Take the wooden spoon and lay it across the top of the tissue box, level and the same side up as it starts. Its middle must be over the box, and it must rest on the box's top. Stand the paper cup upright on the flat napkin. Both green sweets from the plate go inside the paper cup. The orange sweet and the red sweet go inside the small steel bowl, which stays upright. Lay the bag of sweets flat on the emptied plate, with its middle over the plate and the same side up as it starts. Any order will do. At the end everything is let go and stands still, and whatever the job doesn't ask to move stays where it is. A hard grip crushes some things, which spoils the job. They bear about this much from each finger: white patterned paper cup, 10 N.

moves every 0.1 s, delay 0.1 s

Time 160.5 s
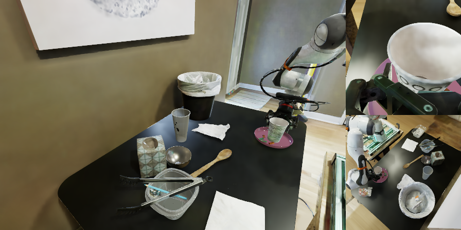C528 R630625434443550435425500566088e645505398

hold
hold
R500501500500500500493
R500501500500500500493
R500501500500500500495
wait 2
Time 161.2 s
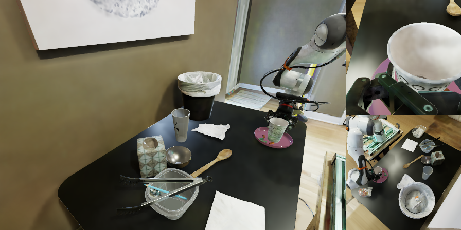C528 R630625434443550435425499566081e645505398

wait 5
R500495500
R500489500
R500483499
R500478499
R500468498
R500461497
R500460496
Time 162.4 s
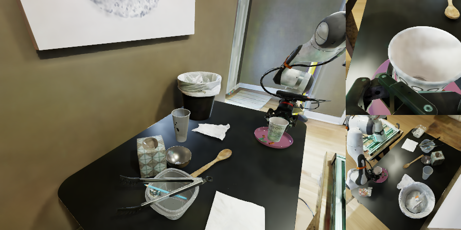C528 R630620435442550435425498566081e645503398

R499462494
R499472492
R499481490498500498500
R499488489497500497500
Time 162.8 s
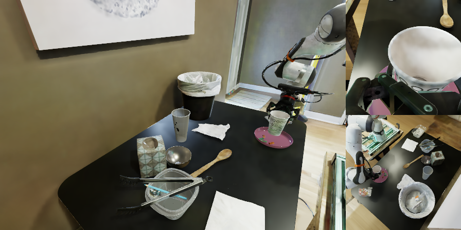C528 R630612437442550436425497566081e645499396

R500492489497500497500
R500493490497500497500
R501493490498500497500
R502493492
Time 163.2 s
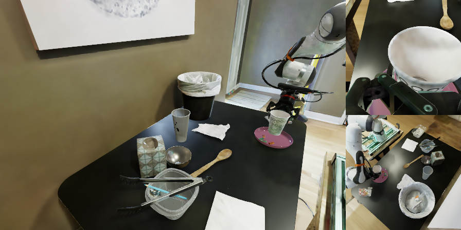C528 R629612435442549435425498566081e645498396

R502493494
R501496497
hold
hold
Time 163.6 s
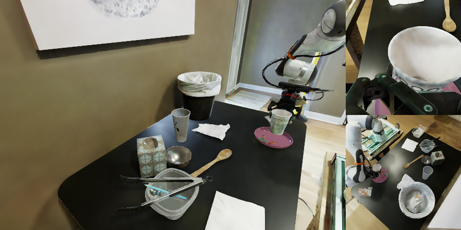C528 R630609434443550434425500566081e645496395

R500504501
R500505502
R500504503
R500503503
